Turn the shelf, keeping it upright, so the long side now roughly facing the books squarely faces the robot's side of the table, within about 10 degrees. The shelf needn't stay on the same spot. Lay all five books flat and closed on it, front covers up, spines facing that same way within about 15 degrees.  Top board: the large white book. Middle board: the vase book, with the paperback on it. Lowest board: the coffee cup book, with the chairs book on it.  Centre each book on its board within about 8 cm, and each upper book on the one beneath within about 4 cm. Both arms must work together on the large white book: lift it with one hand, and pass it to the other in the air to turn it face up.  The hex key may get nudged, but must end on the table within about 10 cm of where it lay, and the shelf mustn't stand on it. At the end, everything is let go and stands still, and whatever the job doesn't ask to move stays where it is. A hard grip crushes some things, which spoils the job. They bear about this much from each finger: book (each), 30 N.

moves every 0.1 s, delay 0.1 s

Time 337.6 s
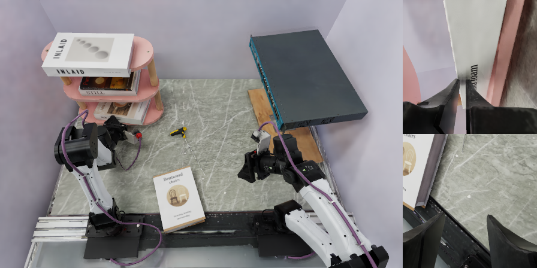C558 R543703336436567539574538556052 L408724407511525596495597476010

L500507484497499499500
L499507485497499499500
L500506487497499498500
L498500490
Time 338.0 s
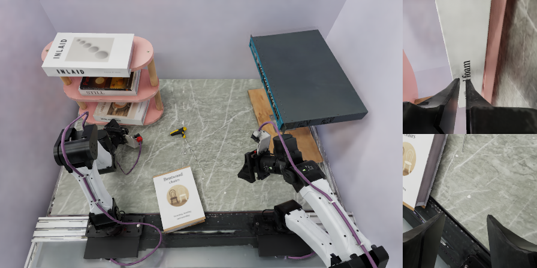C558 R543703336436567539574538556052 L409726402511527596496596473010

L498496491
L498494492
L499496495
L499497498
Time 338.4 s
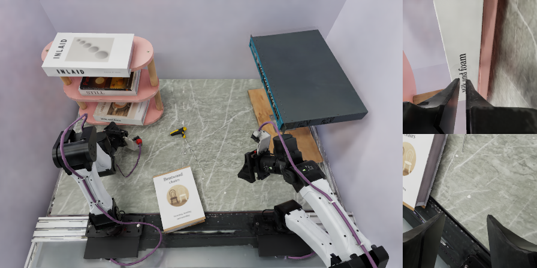C558 R543703336436567539574538556052 L409726399510528595496596472010

L499497500
L499497500
L499498500
L499498500
L499498500
L500498500
L500498500
